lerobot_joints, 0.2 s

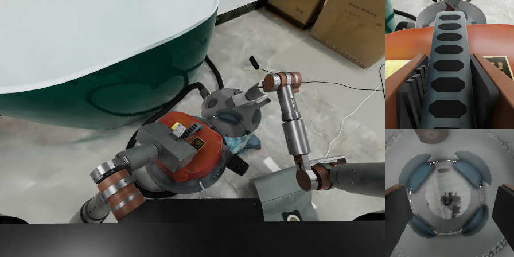R joints -71 91 93 -93 5 87 -12, 675 -206 349, 39 16 -91, 38 -93 0, 60. L joints -80 -109 165 -127 44 92 -19, 427 16 511, 59 -50 -64, -65 -76 -1, 25. Torso joints 103. Base. Camera 155 1 1029, 50 -1 -86, -1 -100 1
{"right_j1.pos": -70.9, "right_j2.pos": 91.3, "right_j3.pos": 93.1, "right_j4.pos": -92.6, "right_j5.pos": 4.8, "right_j6.pos": 87.1, "right_j7.pos": -11.6, "right_grip.pos": 83, "left_j1.pos": -80.5, "left_j2.pos": -109.4, "left_j3.pos": 165.1, "left_j4.pos": -126.5, "left_j5.pos": 44.5, "left_j6.pos": 92.5, "left_j7.pos": -18.8, "left_grip.pos": 35, "t1.pos": 103.3, "forward.pos": 0.0, "left.pos": 0.0, "turn_left.pos": 0.0}

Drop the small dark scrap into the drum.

{"right_j1.pos": -70.6, "right_j2.pos": 90.9, "right_j3.pos": 93.5, "right_j4.pos": -94.4, "right_j5.pos": 5.3, "right_j6.pos": 89.2, "right_j7.pos": -11.8, "right_grip.pos": 84, "left_j1.pos": -80.5, "left_j2.pos": -109.4, "left_j3.pos": 165.1, "left_j4.pos": -126.5, "left_j5.pos": 44.5, "left_j6.pos": 92.5, "left_j7.pos": -18.9, "left_grip.pos": 0, "t1.pos": 103.3, "forward.pos": 0.0, "left.pos": 0.0, "turn_left.pos": 0.0}
